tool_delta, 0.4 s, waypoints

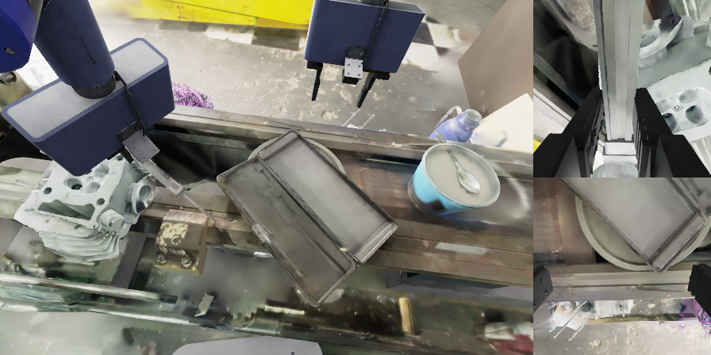R 151 316 362, -3 98 -19, -99 0 13, 77. L -180 321 226, -17 97 15, -62 2 -79, 14. Base. Head -6 60. Camera 491, 6 86 50, 100 -7 0

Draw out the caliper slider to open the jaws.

R500500500500500500501 L454575504492499464486 B500500500 E501500
